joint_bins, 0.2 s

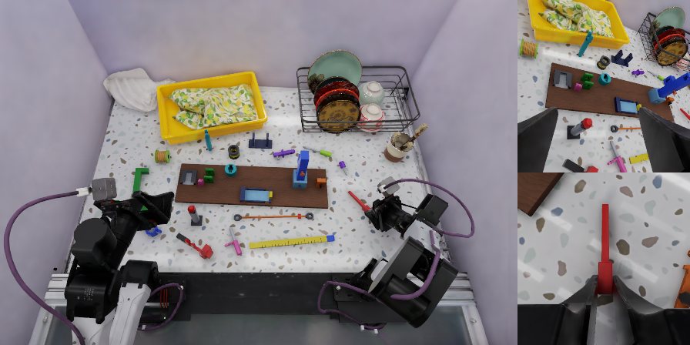R joints -40 65 19 -17 -52 -58, 225 -340 35, 71 43 -56, 52 -86 0, 14. L joints -4 8 38 -41 7 -27, 169 255 257, 96 -19 -19, -8 -88 47, 85. Camera -159 8 966, 49 -1 -87, 0 -100 1

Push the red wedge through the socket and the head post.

162 106 151 98 169 164 0 128 128 128 128 128 128 255
